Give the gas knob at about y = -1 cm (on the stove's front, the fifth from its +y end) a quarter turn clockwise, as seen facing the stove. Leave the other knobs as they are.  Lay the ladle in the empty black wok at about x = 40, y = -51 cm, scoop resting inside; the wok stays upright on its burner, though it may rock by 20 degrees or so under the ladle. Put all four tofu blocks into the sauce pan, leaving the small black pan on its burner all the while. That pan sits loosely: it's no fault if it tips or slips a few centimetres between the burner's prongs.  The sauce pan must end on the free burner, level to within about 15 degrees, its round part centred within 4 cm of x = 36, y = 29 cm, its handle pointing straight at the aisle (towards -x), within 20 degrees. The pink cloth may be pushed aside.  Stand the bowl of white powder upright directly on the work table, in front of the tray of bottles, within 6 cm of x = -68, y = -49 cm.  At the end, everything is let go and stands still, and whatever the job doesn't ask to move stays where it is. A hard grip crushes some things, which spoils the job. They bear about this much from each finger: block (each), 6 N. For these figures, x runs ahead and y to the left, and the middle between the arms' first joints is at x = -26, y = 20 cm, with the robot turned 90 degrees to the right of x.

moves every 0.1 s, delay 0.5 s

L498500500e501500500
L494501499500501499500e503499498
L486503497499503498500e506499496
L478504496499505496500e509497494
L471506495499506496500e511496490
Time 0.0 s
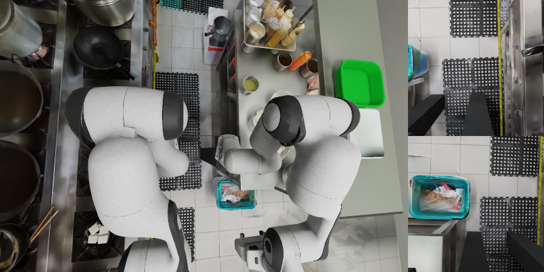C580 R581669149499600502400499497079e579582263 L478670150501600503400501501078e477582262

L465507495498506495500e513496488
L459508496497508495500e514496486
L452509500496510494500e514496484
L446509504495511495500e513496483
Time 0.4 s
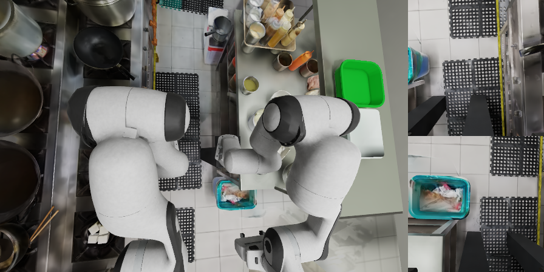C580 R581669149499600502400499497078e579582263 L474670149503600502400503505078e479582262

L440510509494512495500e512495481
L435511515493513496500e510495478
L431512522492514497500e508495476
L429512531492515499500e505495476
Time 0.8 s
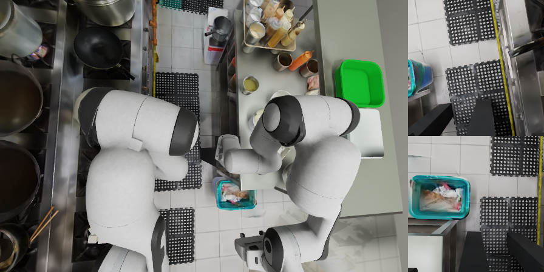C580 R581669149499600502400499497078e579582263 L458673148510600498402510516078e484580257

L429512541492516500500e502496476
L430513552492517502500e498496477
L432514562492518503500e495496478
L438515572493519504500e491497480
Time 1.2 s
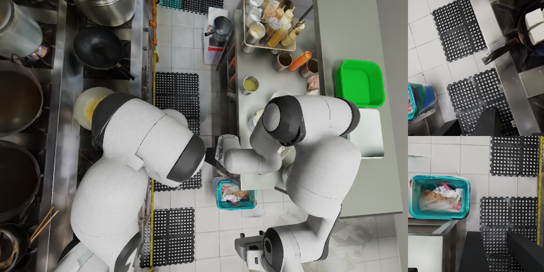C580 R581669149499600502400499497078e579582263 L432677153515598486408518534078e488578249

L445515580495519505500e488497482
L454515588497519507500e486498485
L464515594498520507500e485498488
L476516598499520507500e483499492
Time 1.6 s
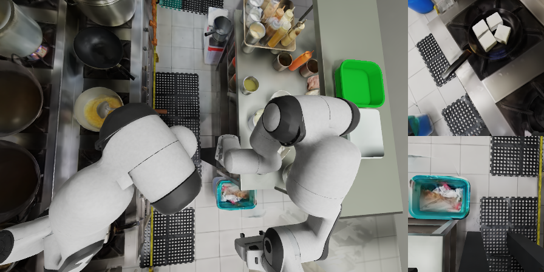C580 R581669149499600502400499497078e579582263 L403681173508596472419522554078e489577240

L488516599500520506500e483499496
L500515599502519506500e484499499
L511515596503518505500e485500501
L520515590504518504500e486500504
